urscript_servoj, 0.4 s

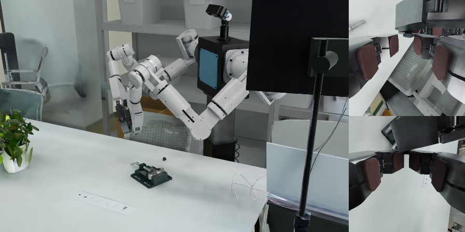R joints 154 -98 60 74 63 -96 81, 534 48 175, 1 71 -71, 45 63 63, 16. L joints -138 -90 116 -93 -66 107 -57, 499 42 191, -13 -67 -73, -1 -74 67, 38. Camera 903 1738 885, -32 -88 -34, -94 34 0
servoj([2.6905, -1.7086, 1.0407, 1.2904, 1.1020, -1.6670, 1.4152]) # right
rq_move(215) # right
servoj([-2.4046, -1.5738, 2.0194, -1.6158, -1.1578, 1.8655, -0.9904]) # left
rq_move(159) # left

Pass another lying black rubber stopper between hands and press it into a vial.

rq_move(216) # right
servoj([-2.4157, -1.5519, 1.9928, -1.6488, -1.1910, 1.9011, -1.0121]) # left
rq_move(160) # left
